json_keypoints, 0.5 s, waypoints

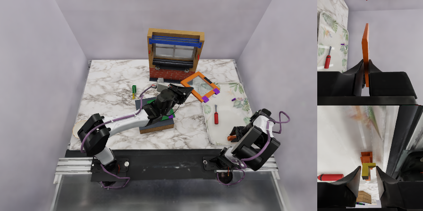R 132 -392 34, -1 1 -100, -100 9 1, 34. L 301 -117 285, 79 -60 -11, 6 -10 99, 10. Camera -167 47 949, 50 -1 -87, -2 -100 0
{"right": {"points": [133.0, -392.6, 154.1, 158.5, -394.3, 33.8, 104.8, -389.5, 34.4]}, "left": {"points": [206.1, -45.8, 298.1, 302.4, -118.9, 299.6, 300.5, -115.8, 269.8]}}

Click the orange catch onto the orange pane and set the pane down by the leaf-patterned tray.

{"right": {"points": [132.6, -392.9, 153.8, 140.7, -392.8, 33.7, 120.7, -391.0, 34.0]}, "left": {"points": [206.3, -45.6, 298.3, 302.2, -118.4, 295.0, 300.9, -116.5, 275.1]}}
